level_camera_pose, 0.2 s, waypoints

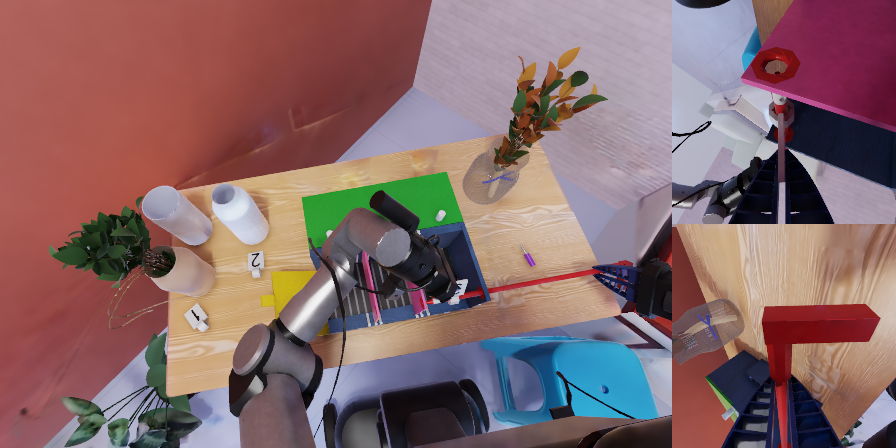R 560 749 165, -41 73 55, 12 64 -76, 12. L 227 708 132, 68 70 -19, -16 39 91, 5. Camera 895, -5 93 37, 100 5 0
R640687291459573555512564424012 L557677283568570481484539591005

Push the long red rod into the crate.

R634687290459572556513566426000 L557677283569570482485539591000
